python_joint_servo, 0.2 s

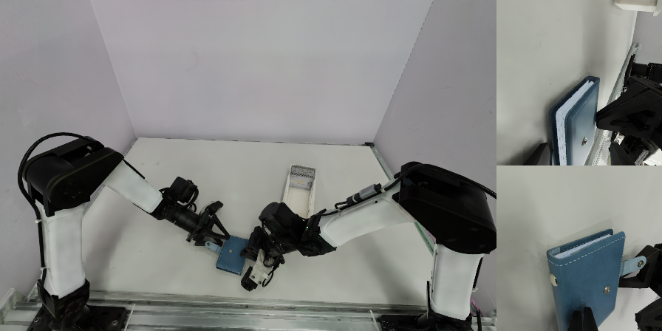R joints 64 111 53 10 -8 -97, 182 22 28, 17 66 -73, 21 70 68, 0. L joints -31 113 45 8 58 -35, 223 95 30, -23 -85 -47, -11 -46 88, 47. Camera -183 19 664, 76 0 -65, 2 -100 2
right.servo_j([1.116, 1.938, 0.927, 0.177, -0.134, -1.698])
right.gripper.move(0.000)
left.servo_j([-0.546, 1.971, 0.781, 0.144, 1.006, -0.617])
left.gripper.move(0.047)

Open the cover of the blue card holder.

right.servo_j([1.121, 1.967, 0.947, 0.203, -0.109, -1.688])
left.servo_j([-0.571, 1.946, 0.778, 0.145, 0.999, -0.644])
left.gripper.move(0.049)
